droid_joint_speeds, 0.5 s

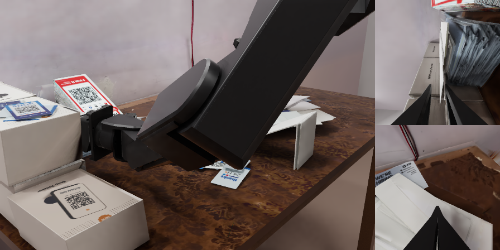R joints -54 16 53 -19 -63 -16 15, 688 -358 61, 71 -24 -66, -32 -95 0, 0. L joints 16 -34 -39 60 -48 33 -30, 521 396 101, 95 30 4, 4 0 -100, 23. Camera -189 734 358, 68 -65 -33, -69 -72 -1

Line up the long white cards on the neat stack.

[0.09, 0.00, -0.02, -0.05, -0.02, -0.01, -0.07, 1.00, -0.09, -0.05, -0.01, 0.13, -0.02, 0.01, -0.09, 0.76]
